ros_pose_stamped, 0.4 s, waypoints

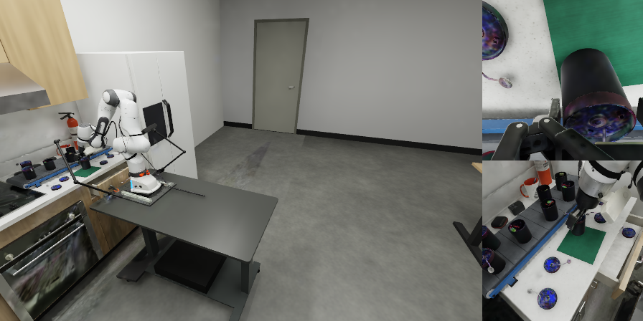R 519 41 243, 37 5 -93, -2 100 4, 76. Camera -1264 1089 1081, 33 -83 -45, -93 -37 0
pose: {position: {x: 0.5187, y: 0.0412, z: 0.2434}, orientation: {x: -0.008, y: 0.982, z: 0.023, w: 0.190}}
gripper: {position: 0.0764}

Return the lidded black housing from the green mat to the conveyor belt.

pose: {position: {x: 0.5162, y: 0.0359, z: 0.2452}, orientation: {x: -0.003, y: 0.976, z: 0.001, w: 0.220}}
gripper: {position: 0.0726}
